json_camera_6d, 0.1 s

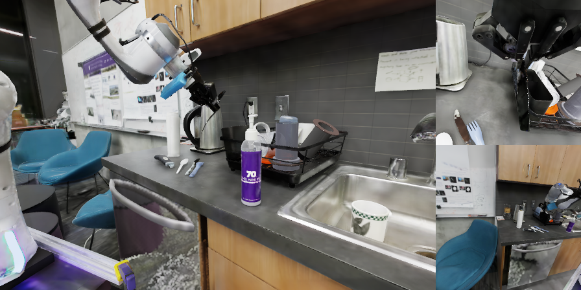R -11 -138 778, 63 67 38, 62 -15 -77, 13. Camera 240, -3 -98 -19
{"arm": {"position": [-0.011, -0.138, 0.778], "rotation": [0.458, -0.722, 0.518, 0.623, -0.154, -0.767], "gripper": 0.013}}

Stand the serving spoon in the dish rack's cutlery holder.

{"arm": {"position": [0.012, -0.186, 0.773], "rotation": [0.424, -0.843, 0.333, 0.508, -0.083, -0.857], "gripper": 0.000}}
